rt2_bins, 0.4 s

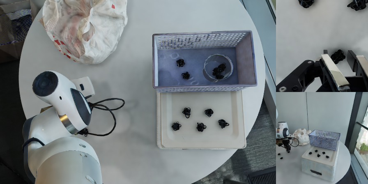R 587 269 20, -1 2 -100, 42 91 1, 40. Camera 447 -10 933, 19 6 -98, -2 -100 -7

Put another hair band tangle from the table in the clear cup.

0 128 128 127 127 128 128 141
